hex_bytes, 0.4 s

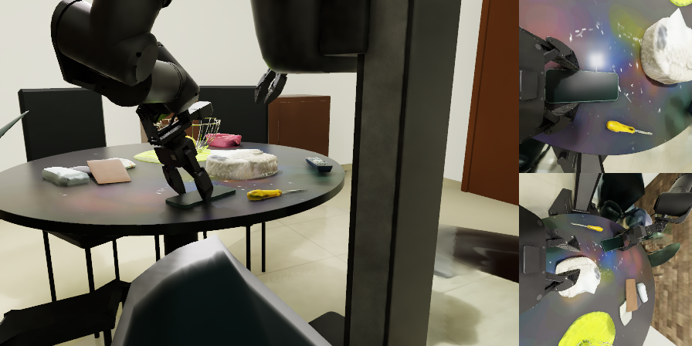R 9 73 1212, -45 84 -30, -53 2 85, 45. L -158 294 958, 24 92 30, 77 0 -64, 78. Camera 296, 0 23 97, 100 0 0

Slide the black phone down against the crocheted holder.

8008008008008008008478FB8175A17FA7F77F64B5
